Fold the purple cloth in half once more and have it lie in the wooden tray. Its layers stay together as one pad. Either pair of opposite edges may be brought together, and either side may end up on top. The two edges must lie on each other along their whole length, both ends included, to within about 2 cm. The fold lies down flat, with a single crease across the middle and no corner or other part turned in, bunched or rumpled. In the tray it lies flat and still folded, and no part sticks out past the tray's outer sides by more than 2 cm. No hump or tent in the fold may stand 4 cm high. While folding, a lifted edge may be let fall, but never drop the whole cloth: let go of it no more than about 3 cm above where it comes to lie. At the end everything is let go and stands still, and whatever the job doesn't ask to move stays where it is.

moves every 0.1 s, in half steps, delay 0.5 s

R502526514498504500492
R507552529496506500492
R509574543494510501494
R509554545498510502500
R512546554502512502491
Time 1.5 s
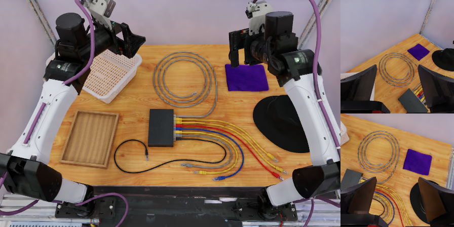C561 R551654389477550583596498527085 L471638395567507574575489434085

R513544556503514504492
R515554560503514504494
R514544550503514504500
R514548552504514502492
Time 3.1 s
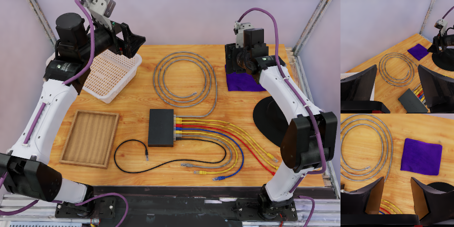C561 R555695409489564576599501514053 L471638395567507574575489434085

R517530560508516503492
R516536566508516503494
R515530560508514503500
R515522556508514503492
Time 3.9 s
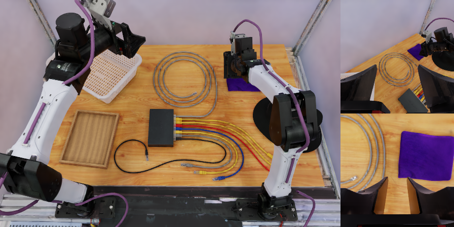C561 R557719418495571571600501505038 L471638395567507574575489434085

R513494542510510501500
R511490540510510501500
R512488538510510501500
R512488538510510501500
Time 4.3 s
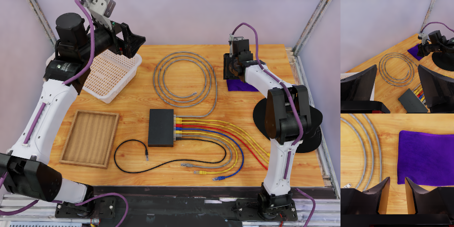C561 R558724422497571570600501502030 L471638395567507574575489434085

R512490536510510501500
R512486534510508501500
R510482531512508501500
R509476529512508501500
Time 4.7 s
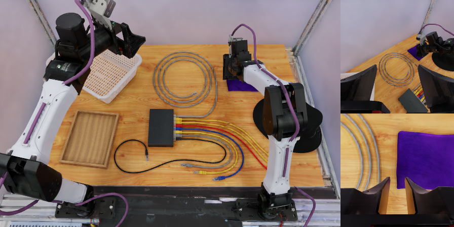C561 R558727424499572570600501501030 L471638395567507574575489434085

R509474529512506501500
R509474527512506501500
R509474527512506501500
R507476523510506501500
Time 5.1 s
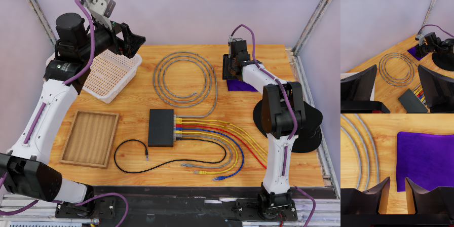C561 R559729425499572569600501500030 L471638395567507574575489434085

R506486517506504501500
R503496508
R500504500
R500506496
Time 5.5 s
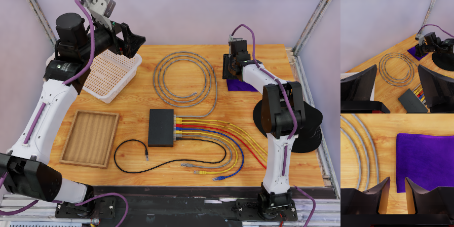C561 R559728427500571571600502499030 L471638395567507574575489434085

R498504496
R500502496
R500502496
R500502496
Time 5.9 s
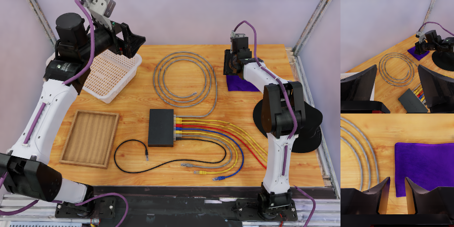C561 R560725429501568573600502497030 L471638395567507574575489434085

R500502496
R498502496
R498502496
R500502496
R500502496
R500502496
R498502496
R498502496
hold
R500530498
R500556500500502500500
R500558500
R500562500
R502552502
R499540506
R499538508
R499532506504502500494
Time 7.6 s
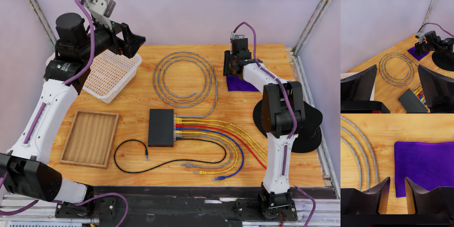C561 R560729429501569572600502497030 L471638395567507574575489434085

R502524504504502500494
R502516502502502500490
R500512502504502500494
R502512502502502500492
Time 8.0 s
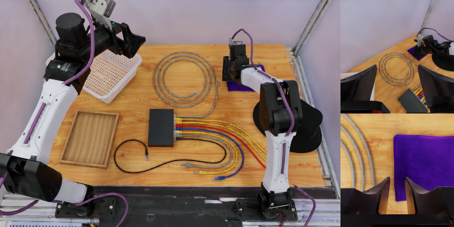C561 R560735428501570572600502497030 L471638395567507574575489434085

R502512502502502500495
R500510500502502500494
R500510500
R500508498500500500495
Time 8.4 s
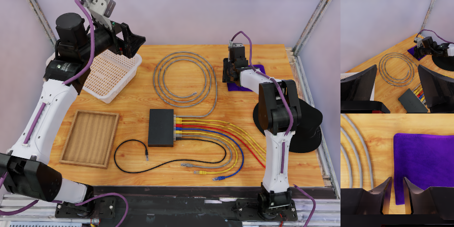C561 R560737429501569572600502497019 L471638395567507574575489434085

hold
R498504500498500500488
R498502498498500500489
R500502498498500500491
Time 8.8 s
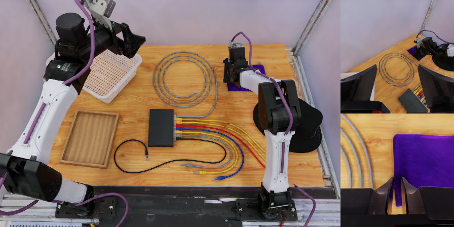C561 R560738429502568573600502496012 L471638395567507574575489434085

R500500498498500500491
R500496498498500500491
R500490498
R506470497
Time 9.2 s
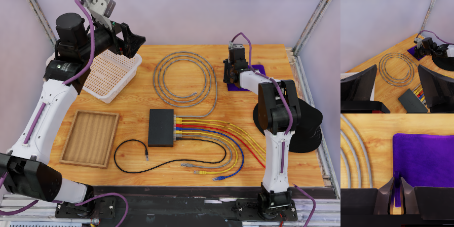C561 R560738429502568573600502496009 L471638395567507574575489434085

R510450497
R508452497
R508452499
R506454501
R506452503
R506452503
R506452503
R503454504
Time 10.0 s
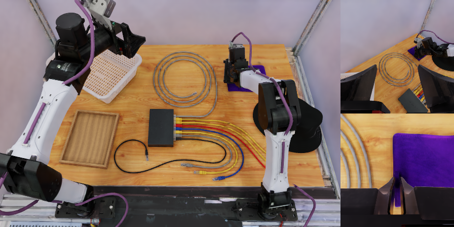C561 R561738429502569572600502495009 L471638395567507574575489434085

R501456508506498501491
R497462512508498501491
R495476511508498501491
R495492507
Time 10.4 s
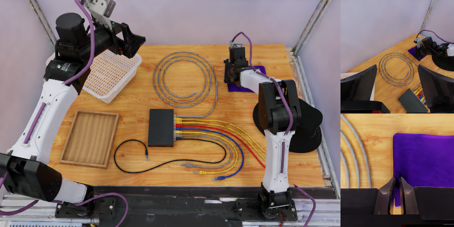C561 R561738428503571571600501495009 L471638395567507574575489434085

R495500505
R495502505
R495502505
R497502506
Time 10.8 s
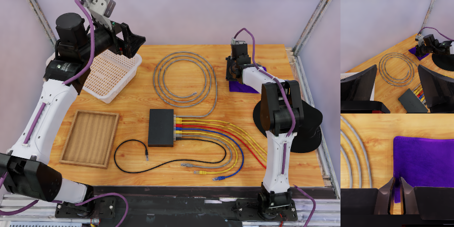C561 R562733428503570572600502494009 L471638395567507574575489434085

R498504504
R498506502
R498506500
R498508498
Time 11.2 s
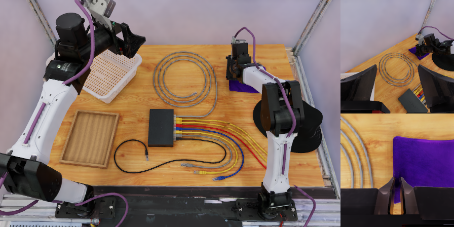C561 R562732428503569572600502495009 L471638395567507574575489434085

R498510496
R500510496
R500510496
R500510496
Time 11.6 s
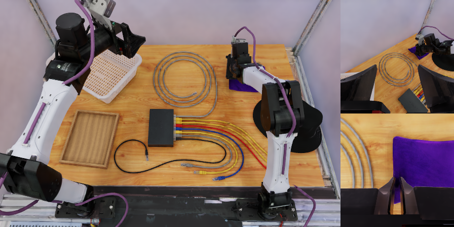C561 R562731429503568573600502495009 L471638395567507574575489434085

R500510496
R500510496
R515466494504500500492
R529424493510500499492
R536380488518498498492
R542342485528500499492
R531320478538498499492
R518322470544496499491
R504332468549494498491
R499338472553494498491
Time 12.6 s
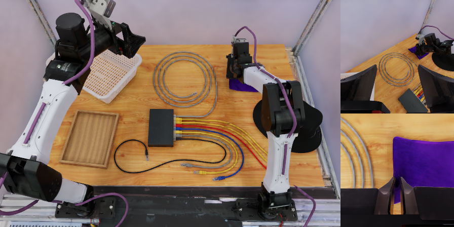C561 R563728429502566575600502496009 L471638395567507574575489434085

R482354470552490500491
R464366465552486500491
R442400461544480503491
R420426458538474503491
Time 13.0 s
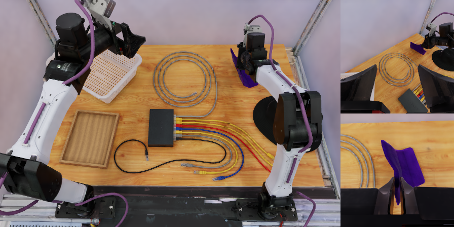C561 R568702425502551586600502497009 L471638395567507574575489434085

R412448459532472504491
R411464457528472503491
R413468457526472505491
R411464455528470505491
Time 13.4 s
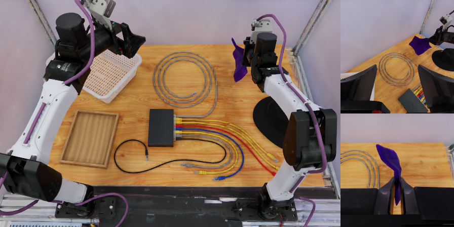C561 R566685418498532595600502502009 L471638395567507574575489434085

R431460467526478505491
R432458465524478505491
R430462465520478504491
R421468456518474504491
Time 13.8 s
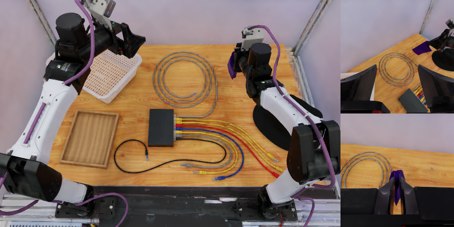C561 R552684411484523596599502516009 L471638395567507574575489434085

R434472464516478504491
R432472462513476506491
R430474459511476505491
R417476452509472505491
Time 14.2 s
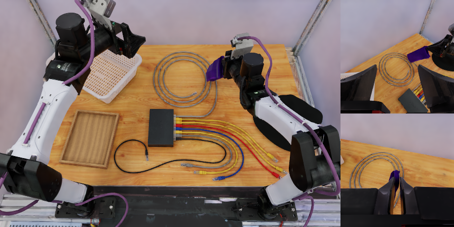C561 R542683406472516595596502528009 L471638395567507574575489434085

R430476459508478503491
R432478460508478503491
R432480460506478503491
R421482452506474503491
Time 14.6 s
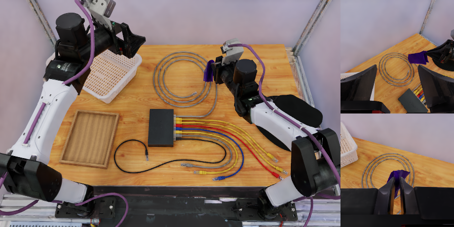C561 R531682400461513591592502539009 L471638395567507574575489434085

R434482460506478503491
R435484458505478505491
R433484458505476505491
R419484450505472505491
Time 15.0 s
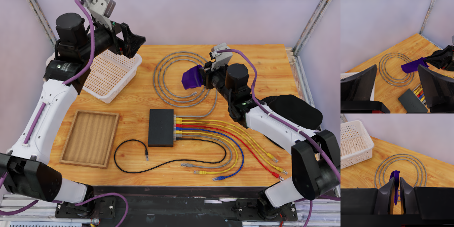C561 R520681395451512586587502549009 L471638395567507574575489434085

R432486460505478505491
R432486462505478505491
R430488463504478502491
R416490460504474502491
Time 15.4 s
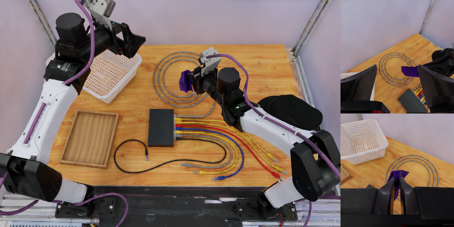C561 R510681389441512580581502559009 L471638395567507574575489434085

R429490469504478502491
R425486471503478504491
R423478470505476505491
R412472465507474507491
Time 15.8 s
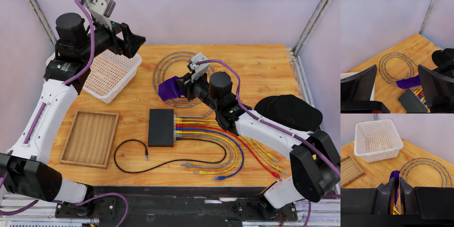C561 R500681381432511573573502568009 L471638395567507574575489434085

R423472468505476507491
R433476474505480507491
R444476481505484507491
R446476481505484507491
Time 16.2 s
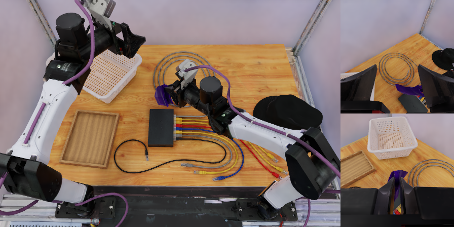C561 R490683375425513564565503576009 L471638395567507574575489434085

R448476482505486507491
R455476486505488507491
R461474491505490507491
R465474494505490507491
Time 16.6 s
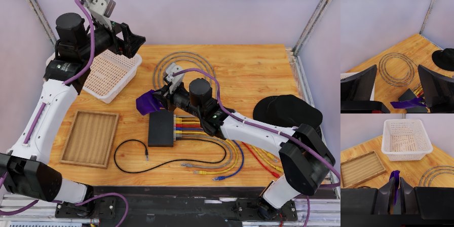C561 R481683370418513556557503582009 L471638395567507574575489434085

R465474494505490507491
R465476492505490505491
R465478490505492505491
R471478492505494505491
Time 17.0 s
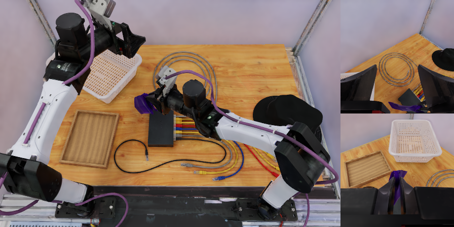C561 R475683367415513551552503585009 L471638395567507574575489434085

R478482497505496505491
R482482502503496504491
R483480504503498504491
R485480504503498504491
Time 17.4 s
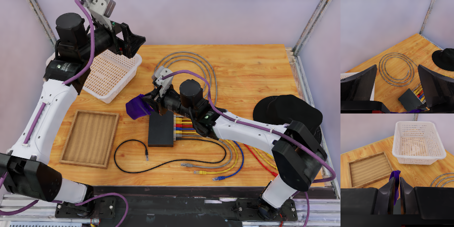C561 R473682366413512548549503587009 L471638395567507574575489434085

R485480504503498504491
R488484503503498504491
R492492499
R494496497
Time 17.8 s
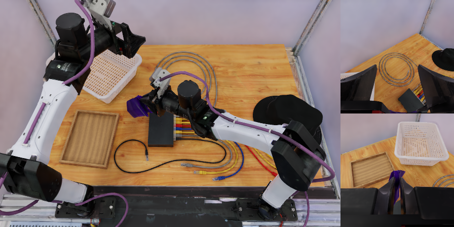C561 R472682365413512547548503588009 L471638395567507574575489434085

R496496500
R498496500
hold
hold
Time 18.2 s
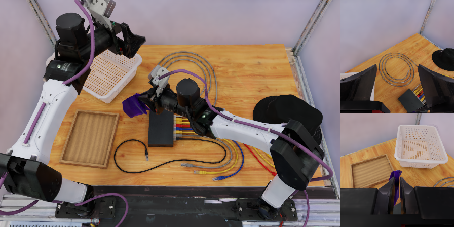C561 R470681366412510547547502588009 L471638395567507574575489434085

hold
hold
hold
hold
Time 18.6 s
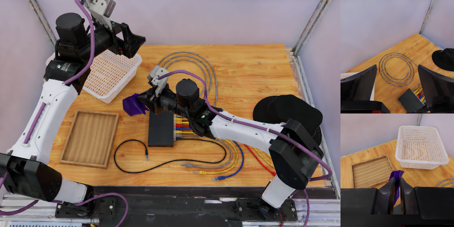C561 R470680366412510547547502588009 L471638395567507574575489434085

hold
hold
hold
hold
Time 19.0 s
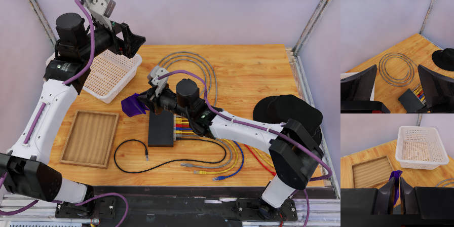C561 R470680366412509547547502588009 L471638395567507574575489434085

hold
hold
hold
hold
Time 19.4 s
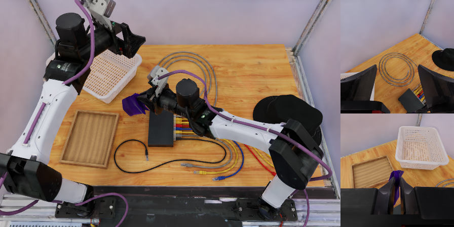C561 R470680366412509547547502588009 L471638395567507574575489434085

hold
hold
hold
hold
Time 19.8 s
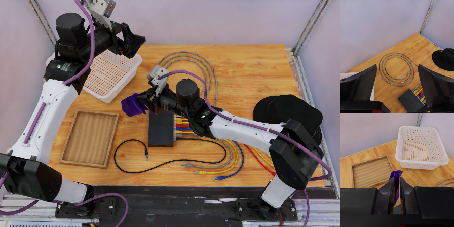C561 R470680366412509547547502588009 L471638395567507574575489434085

hold
hold
hold
hold
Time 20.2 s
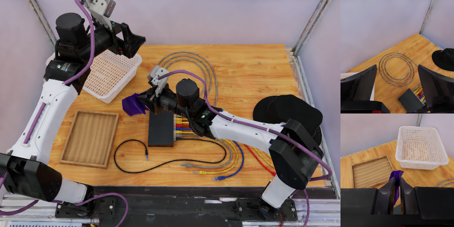C561 R470680366412509547547502588009 L471638395567507574575489434085

hold
hold
hold
hold
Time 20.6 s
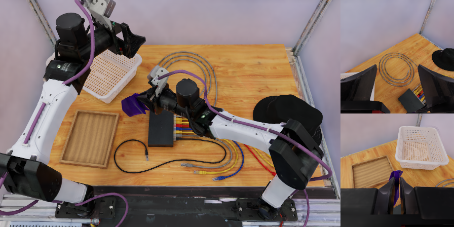C561 R470680366412509547547502588009 L471638395567507574575489434085

hold
hold
hold
hold
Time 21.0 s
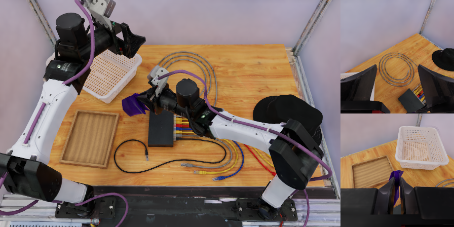C561 R470680366412509547547502588009 L471638395567507574575489434085

hold
hold
hold
hold
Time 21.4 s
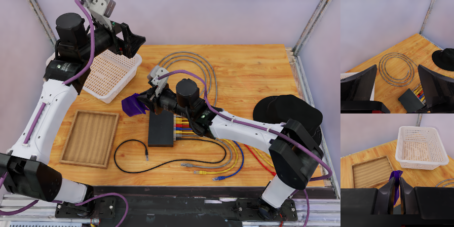C561 R470680366412509547547502588009 L471638395567507574575489434085

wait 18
R471506503
R443512505
R443514505
R434528510
R434532514498506498491
R445520518500508500491
R438522515498506500491
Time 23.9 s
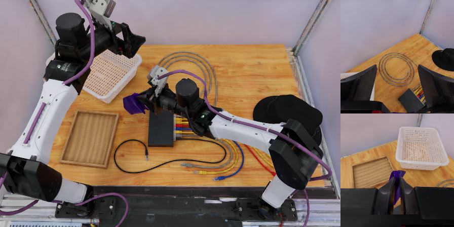C561 R466679365411508546546502589009 L471638395567507574575489434085

R436524514498506500491
R447516518500508500491
R449530504500504498491
R451544490501502494491
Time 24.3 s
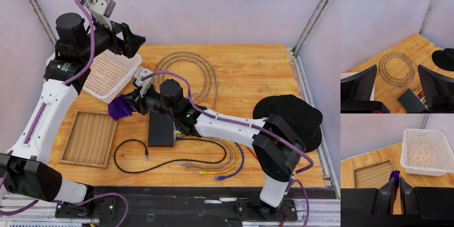C561 R455682366411509544545501589009 L471638395567507574575489434085

R449548474507496491491
R451554458511490489491
R454554444514486484491
R455546440518484484491
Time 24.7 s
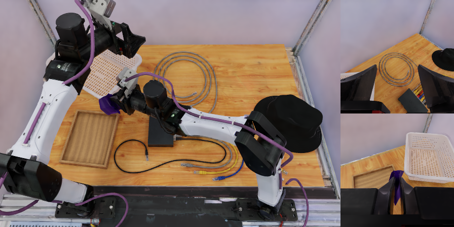C561 R446683366411508545545501589009 L471638395567507574575489434085

R468536462516488488491
R466536462514488484491
R465538459515488480491
R470534468512490481491
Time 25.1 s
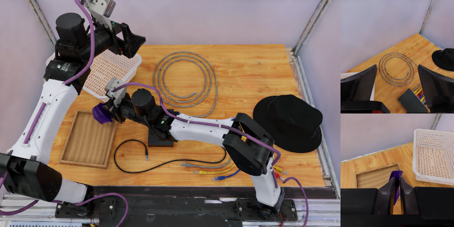C561 R437690359409511540540497592009 L471638395567507574575489434085

R465554455511488475491
R465570453512488469491
R474566469509492473491
R472580466508494469491
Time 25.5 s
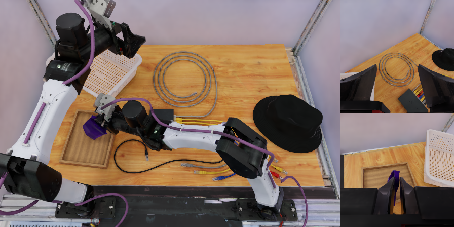C561 R431693352407513534532488594009 L471638395567507574575489434085

R472594464509494463491
R481586477506498466491
R481602475507498461491
R483614476505500456491
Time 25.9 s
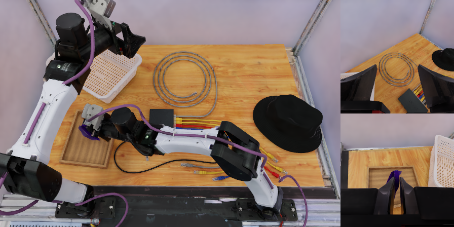C561 R424695343405518527524480595009 L471638395567507574575489434085

R489600489505502462491
R490608487505504460491
R490612487507504459491
R483608492509506459491
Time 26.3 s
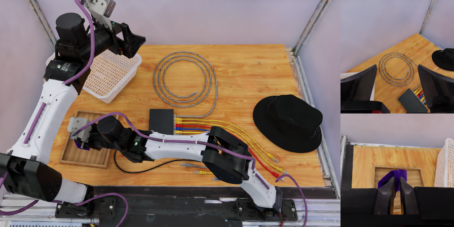C561 R418700337406525523517474595009 L471638395567507574575489434085

R487610494509508461491
R502600496504508464491
R510592503504508466491
R513580512504510470491
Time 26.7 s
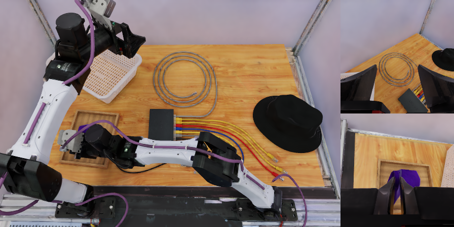C561 R413710333410536524513470594009 L471638395567507574575489434085

R510570515505510474491
R515564512505508476491
R517566506503506478491
R516562504503506478491
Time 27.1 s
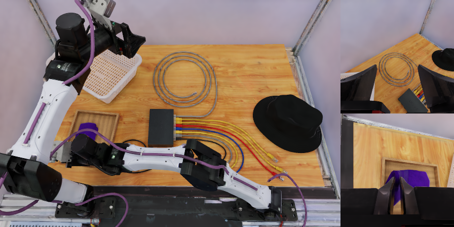C561 R408719331415545526510466593009 L471638395567507574575489434085

R513560506502506480491
R511560507502506480491
R513564506503506478491
R515560506502506480491
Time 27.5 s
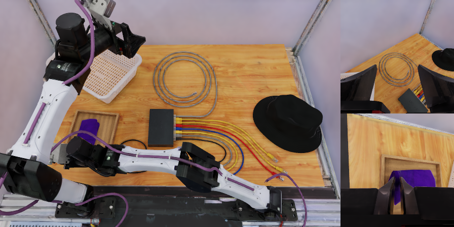C561 R407723332418549529511463592009 L471638395567507574575489434085

R517556506502504482491
R520550504502504482491
R519544506502504484491
R517542506502504486491
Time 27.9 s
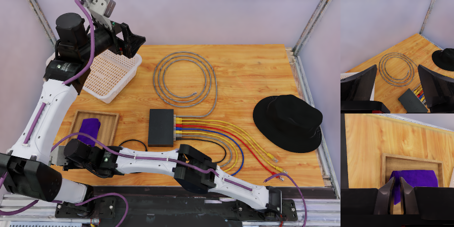C561 R406725332419551531511462592009 L471638395567507574575489434085

R518542504502502486491
R516540502499502488491
R514534502499502490491
R510522501499502494491
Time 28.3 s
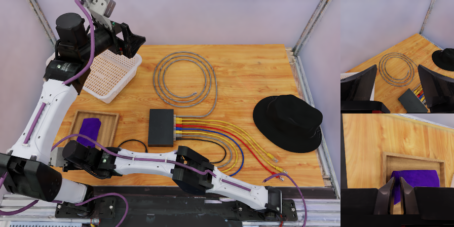C561 R406727332421552532511461592009 L471638395567507574575489434085

R506510501
R504504500
R502504500
R502504500
